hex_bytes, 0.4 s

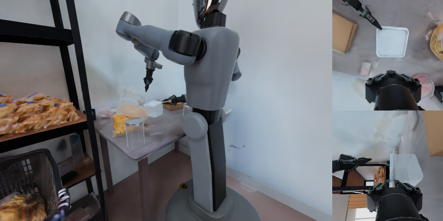R -29 289 1154, -95 8 -29, 8 100 3, 16. L -166 202 1184, -24 96 13, -49 0 -87, 0. Camera 397, 0 30 95, 100 0 0

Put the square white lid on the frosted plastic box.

8018027BF8067FA807D8089981083E7FD7FC7FFFFF
